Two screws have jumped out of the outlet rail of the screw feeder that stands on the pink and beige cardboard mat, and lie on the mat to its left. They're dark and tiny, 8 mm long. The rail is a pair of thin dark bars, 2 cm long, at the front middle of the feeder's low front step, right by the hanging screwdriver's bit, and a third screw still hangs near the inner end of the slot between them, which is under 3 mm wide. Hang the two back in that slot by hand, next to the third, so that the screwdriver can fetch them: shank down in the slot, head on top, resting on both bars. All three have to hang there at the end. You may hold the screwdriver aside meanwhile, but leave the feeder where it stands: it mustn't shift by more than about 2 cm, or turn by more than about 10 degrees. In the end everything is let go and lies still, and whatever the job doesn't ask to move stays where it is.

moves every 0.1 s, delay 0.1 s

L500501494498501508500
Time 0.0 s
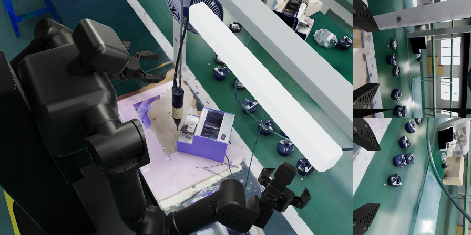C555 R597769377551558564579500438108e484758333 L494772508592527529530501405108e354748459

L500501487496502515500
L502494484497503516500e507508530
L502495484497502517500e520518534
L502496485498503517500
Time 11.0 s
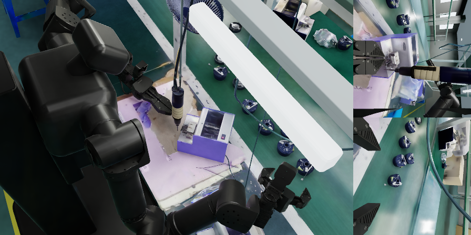C555 R597769377551558564579500438108e484758333 L498780453575522437436498423003e396722535

L500501499500501497497
hold
hold
hold
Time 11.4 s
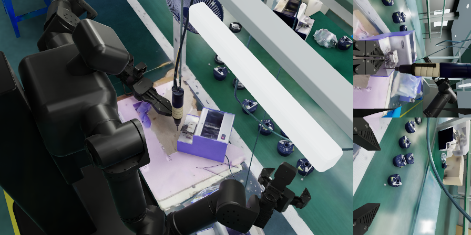C555 R597769377551558564579500438108e484758333 L498781452574519436434500425003e397724534

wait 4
L508498492
L515495485500501500497
L519493481
L519494484
L515495486500501500497
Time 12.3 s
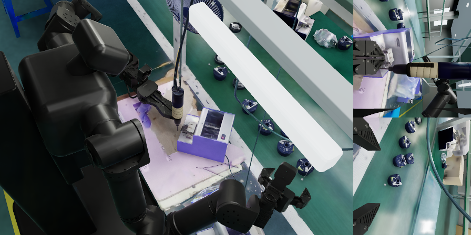C555 R597769377551558564579500438108e484758333 L503780447574519435434501425003e401726533

L512497489
L511498491
L509500493
L508500496
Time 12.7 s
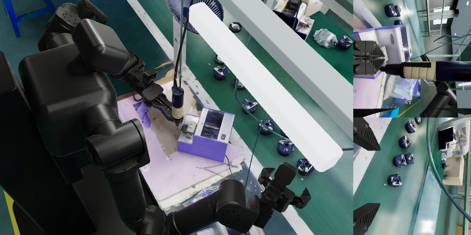C555 R597769377551558564579500438108e484758333 L508778442573519434433500426003e406729532

L506501497
L505502497
L505504497
L506504497
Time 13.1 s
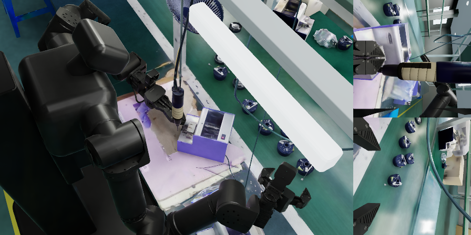C555 R597769377551558564579500438108e484758333 L510778440573519434433501426003e408730532

L504503498
L502502499
L501502501
hold
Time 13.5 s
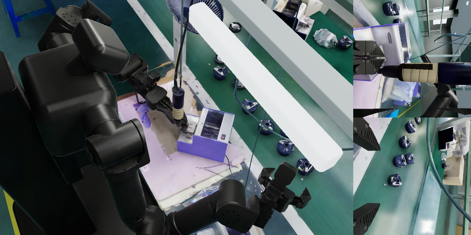C555 R597769377551558564579500438108e484758333 L512779439573519434433501426003e410731531

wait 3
L500502499
L499503499
L499503499
L500503499
L500502499
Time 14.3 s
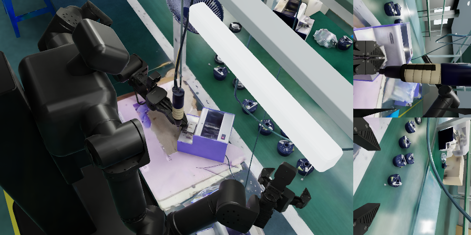C555 R597769377551558564579500438108e484758333 L512780439573519435433500426003e410731531

L499502499
L499502500
L499502499
L499502499
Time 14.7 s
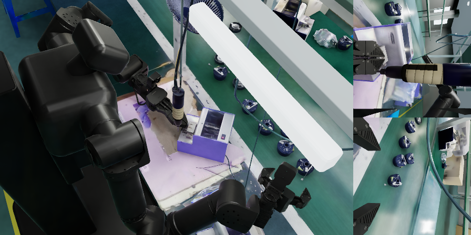C555 R597769377551558564579500438108e484758333 L512781439573519435433501426003e410732531

L499503499
hold
hold
hold
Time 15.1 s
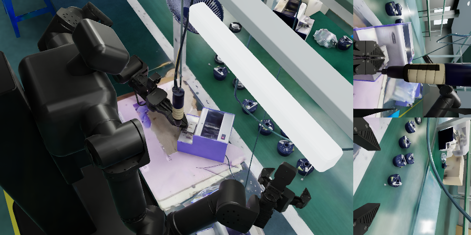C555 R597769377551558564579500438108e484758333 L512782439573519435433500426003e410732531

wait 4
L500500500500500500514
L500500500500500500508
L500500500500500500506
hold
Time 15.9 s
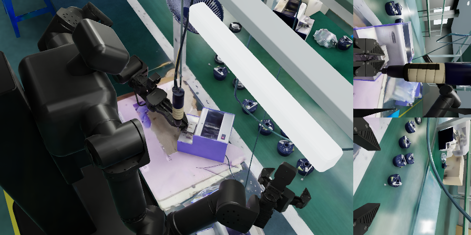C555 R597769377551558564579500438108e484758333 L512782439573519434433501426010e410732531

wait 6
L495497505
L490494510
L486495513504505500500
L486495513509510499500
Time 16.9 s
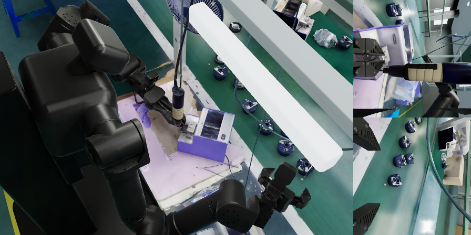C555 R597769377551558564579500438108e484758333 L510781441573519435433500425011e408731531

L489496515512511499506
L489496514513512499506
L489496514514513499505
L490497515514512498500
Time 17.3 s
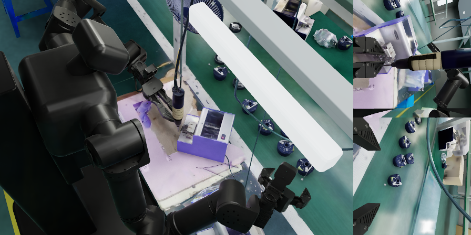C555 R597769377551558564579500438108e484758333 L503781446560531426420512441015e404722535

L491497515514512498500
L489499514514513499500
L490498515514513498500
L490499515514512498500
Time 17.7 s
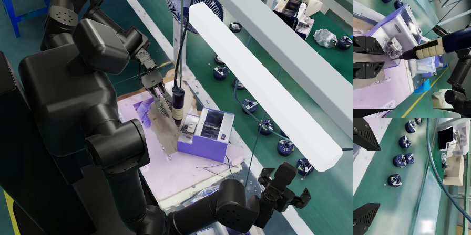C555 R597769377551558564579500438108e484758333 L497781451546545424411523460016e403716537

L491500515513512498500
L490500514513512499500
L490501515514512499500
L490501514514512498500
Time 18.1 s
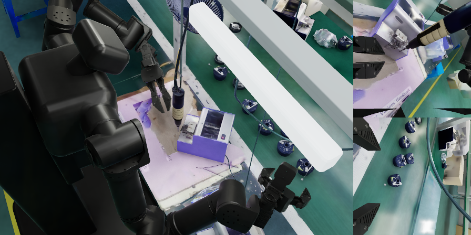C555 R597769377551558564579500438108e484758333 L492782455534558426407529480016e402712538

L490502514513513498500e500498500
L489503515513513499500e501499500
L490503514513512499500
L490503513513512499500
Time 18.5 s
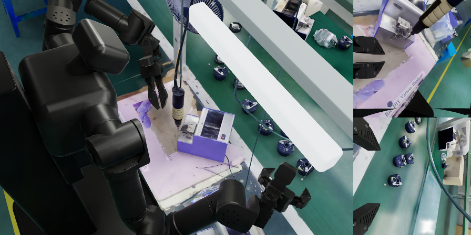C555 R597769377551558564579500438108e484758333 L486784462520573434406532507016e403711539

L490503513513513499500
L489504513514513498500
L489505512514513498500
L488506511513513499500
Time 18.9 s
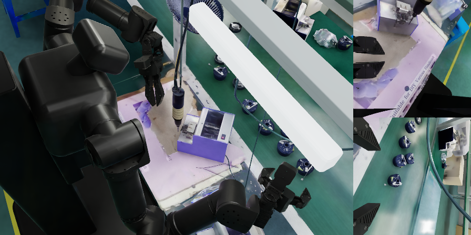C555 R597769377551558564579500438108e484758333 L482787468510584447409530530016e405709539

L489507512513513499500
L488507512513513499500
L488508511513513500500
L488509511513513500500
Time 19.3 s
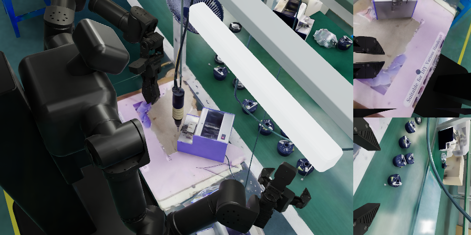C555 R597769377551558564579500438108e484758333 L477790472504592461416524549016e408709539

L489510511513513499500
L489510511513513499500
L489512509513514499500
L490512508512513500500
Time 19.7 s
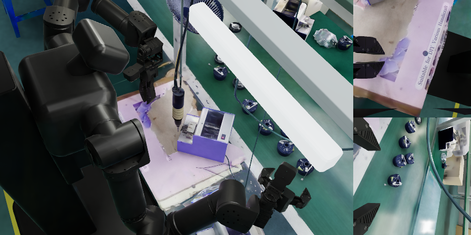C555 R597769377551558564579500438108e484758333 L472795478499598483429511569016e411709539

L493507504507508500500e505508498
L496507503505505500500e502508498
L496509504505505500500
L496510503504505500500
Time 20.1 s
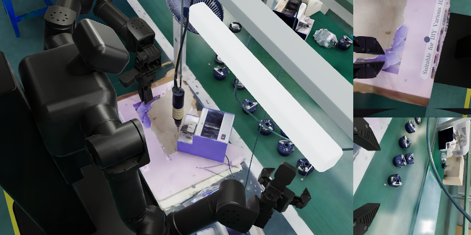C555 R597769377551558564579500438108e484758333 L470798481498600493437504577016e414712538

L496508503503503500500
L497507502
L498507501
L499507501
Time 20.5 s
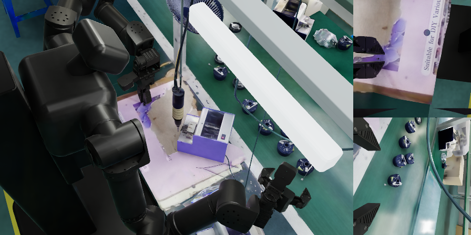C555 R597769377551558564579500438108e484758333 L469802482498600498441501581016e415713538

L499507501
L499505500
L499503500
hold
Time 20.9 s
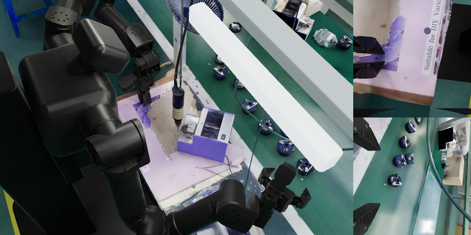C555 R597769377551558564579500438108e484758333 L469804482498600498441501580016e415714538

hold
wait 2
L499502499
L498503498500498500500
L499504498
